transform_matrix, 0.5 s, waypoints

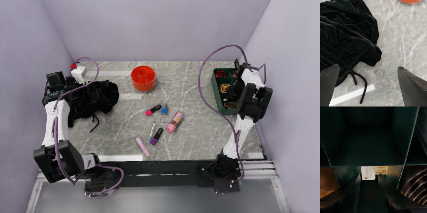R 405 -428 45, -2 -14 -99, -100 -3 2, 29. L 332 335 217, 73 -33 -60, -32 -94 12, 86. Camera -175 11 956, 50 -2 -86, -1 -100 2
right matrix: 0.029 -0.999 -0.017 0.405 -0.990 -0.026 -0.140 -0.428 0.139 0.021 -0.990 0.045; gripper: 0.029
left matrix: 0.601 -0.323 0.731 0.332 -0.103 -0.938 -0.330 0.335 0.792 0.123 -0.597 0.217; gripper: 0.086

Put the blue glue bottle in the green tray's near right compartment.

right matrix: 0.025 -1.000 -0.005 0.406 -0.989 -0.024 -0.149 -0.429 0.149 0.008 -0.989 0.047; gripper: 0.027
left matrix: 0.601 -0.324 0.731 0.332 -0.104 -0.938 -0.331 0.334 0.793 0.123 -0.597 0.217
